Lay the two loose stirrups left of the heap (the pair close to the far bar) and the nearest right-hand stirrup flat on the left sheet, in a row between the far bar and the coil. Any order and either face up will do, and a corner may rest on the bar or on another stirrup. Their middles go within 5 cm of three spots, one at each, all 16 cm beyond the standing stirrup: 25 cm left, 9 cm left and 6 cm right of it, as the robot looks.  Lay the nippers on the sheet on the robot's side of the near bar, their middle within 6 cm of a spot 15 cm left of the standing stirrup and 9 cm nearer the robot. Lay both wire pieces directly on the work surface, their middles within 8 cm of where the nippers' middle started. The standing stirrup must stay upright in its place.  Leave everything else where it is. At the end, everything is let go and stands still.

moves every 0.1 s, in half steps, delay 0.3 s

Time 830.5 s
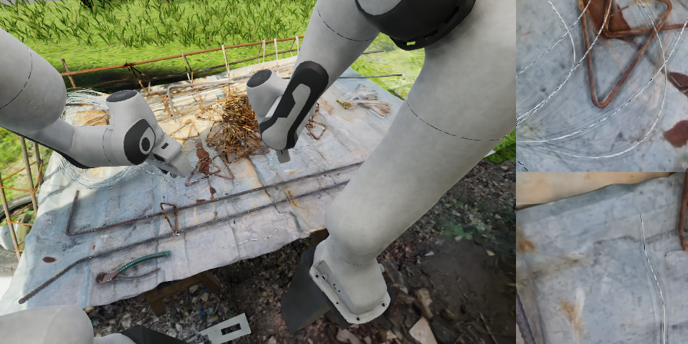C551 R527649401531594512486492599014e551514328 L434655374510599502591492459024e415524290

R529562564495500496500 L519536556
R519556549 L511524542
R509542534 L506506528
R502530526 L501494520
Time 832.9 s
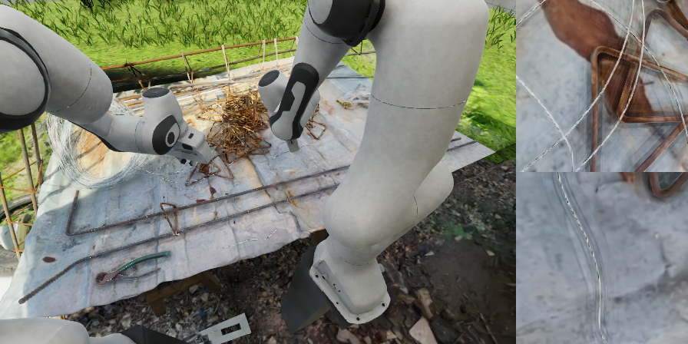C551 R536660417536593511486494599015e545522345 L440663388507600503594495468024e418534303

R501500493
R501500493
R502500495
hold
hold
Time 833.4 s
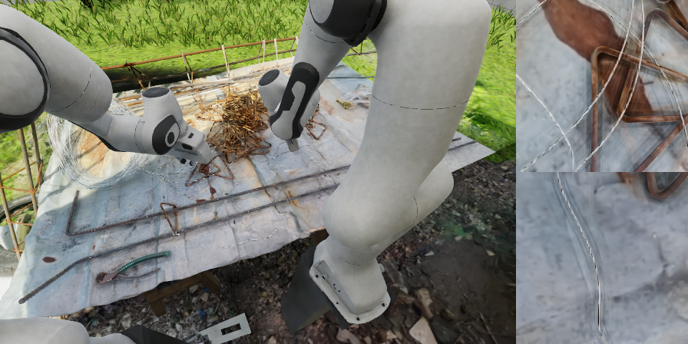C551 R536659417536593511487493599015e545522345 L440662388507600503594495468024e418534303

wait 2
R504510503 L500508500
R506520503500502500500 L498514501
R513546507499504503500 L497534504501500502500
R522572511497508504500 L497552506
R524586515498508505500 L496568509502500504500
R524594519500506504500 L499580512
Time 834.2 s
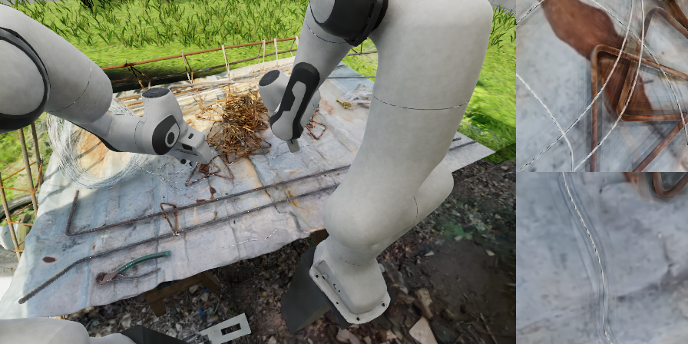C551 R537660416536593510487494599015e545522346 L440663387507600503594495468024e418534303

R518580525 L504576516
R512564527 L506570520
R505548527 L506552524
R502536526506500499500 L504540525
